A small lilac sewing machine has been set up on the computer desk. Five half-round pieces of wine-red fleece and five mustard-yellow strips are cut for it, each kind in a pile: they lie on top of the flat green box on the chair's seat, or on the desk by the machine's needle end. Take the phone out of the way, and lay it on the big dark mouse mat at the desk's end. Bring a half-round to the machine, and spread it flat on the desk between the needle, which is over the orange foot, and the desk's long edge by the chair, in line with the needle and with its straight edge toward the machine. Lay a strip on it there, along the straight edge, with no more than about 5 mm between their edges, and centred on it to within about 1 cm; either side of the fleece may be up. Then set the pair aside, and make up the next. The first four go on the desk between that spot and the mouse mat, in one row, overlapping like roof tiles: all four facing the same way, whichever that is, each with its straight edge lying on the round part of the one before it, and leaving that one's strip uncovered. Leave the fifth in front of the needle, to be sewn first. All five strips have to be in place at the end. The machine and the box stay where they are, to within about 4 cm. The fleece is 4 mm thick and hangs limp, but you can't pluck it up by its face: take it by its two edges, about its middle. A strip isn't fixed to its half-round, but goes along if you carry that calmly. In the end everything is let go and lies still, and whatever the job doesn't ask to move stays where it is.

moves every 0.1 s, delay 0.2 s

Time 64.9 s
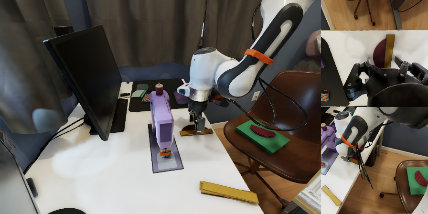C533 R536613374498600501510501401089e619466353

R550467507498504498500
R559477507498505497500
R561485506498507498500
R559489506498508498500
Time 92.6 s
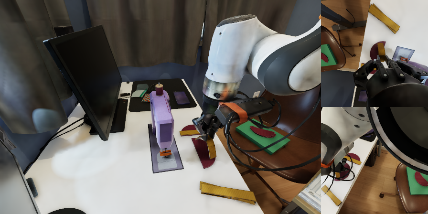C533 R539594339500600502405501470025e625450327

R491532499499512501490
R491529497499507502490
R492526497500504502490
R493524499
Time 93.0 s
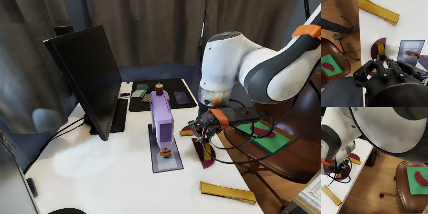C533 R539603341502600500401502486025e619454330

R493520500
R493517500
R493516500
R494516500
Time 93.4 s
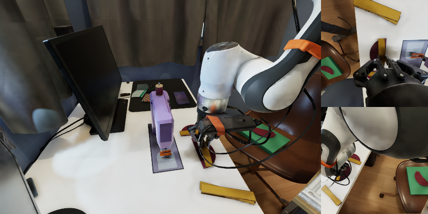C533 R538607341502600500401502487025e616457330

R494516500
R494517500
R494514500
R494511500
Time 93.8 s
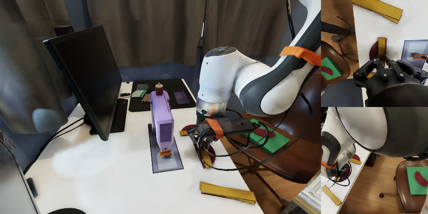C533 R538610341502600500401502487025e614458331

R494508500
R494506500
R496506500
R498504500
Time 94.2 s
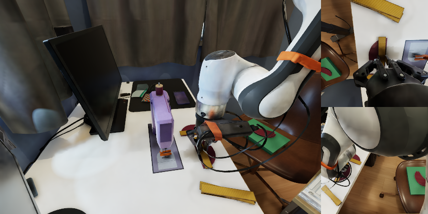C533 R538612341501600500401501487025e613459331

R499502500
hold
hold
hold
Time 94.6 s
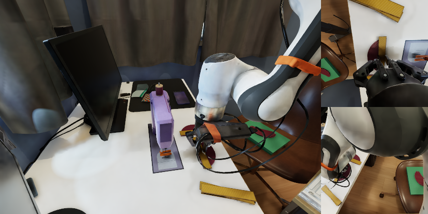C533 R537613341500600500401500488025e612460331

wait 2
R501500500500500500540
R501500500500500500540
R503501501500500500540
R505501501500500500540
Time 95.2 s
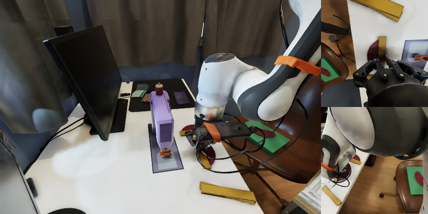C533 R537613341500600500401500488041e612460331

R508502502499500500540
R512504502499500500533
R514506502499499500523
R515507502499499500513
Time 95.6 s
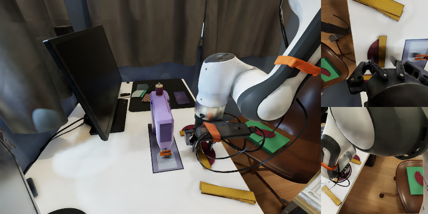C533 R537613341500600501401500488076e612460331

R514507502
R511505501
R509507501
R508508501
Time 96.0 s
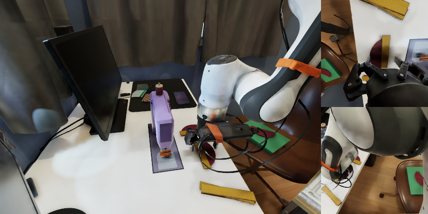C533 R540615342501600500401501488089e612460332

R508508501
R507507501
R506504501
R505502501
